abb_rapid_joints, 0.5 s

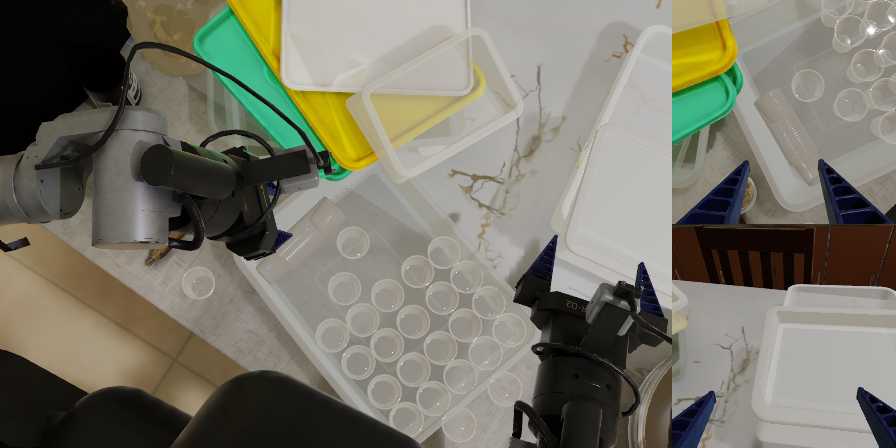R joints 9 -19 5 -134 -10 41 -81, 443 -220 165, 95 14 -28, 14 -99 -1, 103. L joints -31 59 -18 -138 65 88 75, 324 141 161, 31 -36 -88, -76 -65 0, 53. Camera 147 -19 1065, 21 10 -97, 44 -90 0
T_ROB_R: MoveAbsJ [9.4,-18.9,5.1,-133.9,-9.9,41.0,-80.9], vmax, fine, tool0;
T_ROB_R: g_MoveTo 103.4;
T_ROB_L: MoveAbsJ [-30.5,59.3,-17.7,-138.2,65.5,88.0,75.3], vmax, fine, tool0;
T_ROB_L: g_MoveTo 53.4;

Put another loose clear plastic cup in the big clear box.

T_ROB_L: MoveAbsJ [-9.4,68.9,-13.0,-138.1,68.9,71.5,95.5], vmax, fine, tool0;
T_ROB_L: g_MoveTo 54.4;
